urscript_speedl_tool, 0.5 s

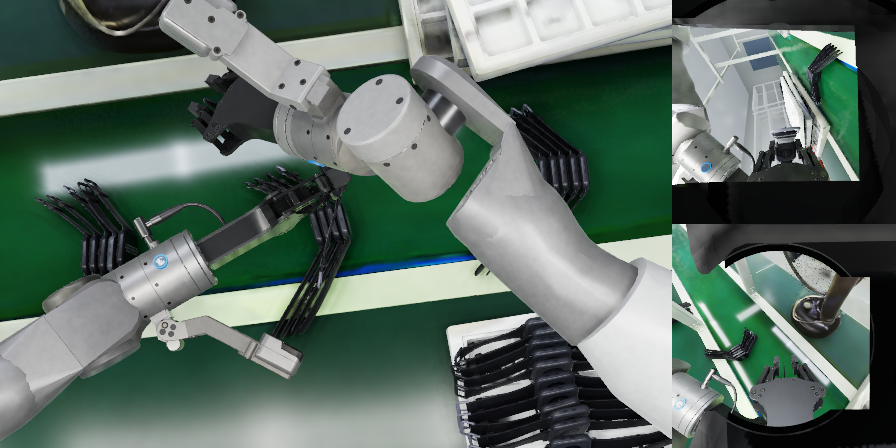R -162 643 270, -68 61 40, 51 1 86, 23. L -47 670 193, 85 8 51, -14 99 9, 37. Camera 847, -7 97 22, 100 7 0

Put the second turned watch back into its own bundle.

speedl(in_tool([0.005, -0.008, -0.110, -0.16, -0.09, 0.20]), a=5) # right
rq_move(172) # right
speedl(in_tool([0.000, 0.000, 0.000, 0.00, 0.00, 0.00]), a=5) # left
rq_move(160) # left
